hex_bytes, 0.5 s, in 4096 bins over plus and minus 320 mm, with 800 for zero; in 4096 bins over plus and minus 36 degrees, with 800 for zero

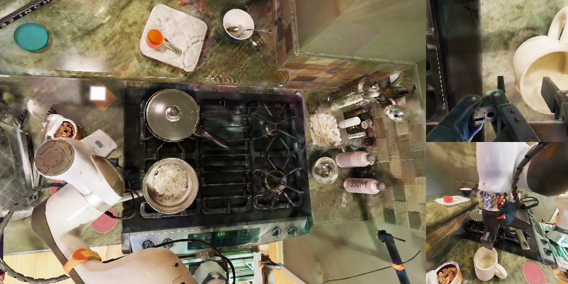R -190 817 30, 1 100 -2, -100 1 -3, 46. Camera 929, 22 96 14, 97 -23 0

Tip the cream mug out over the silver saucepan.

8038038838008008007D9
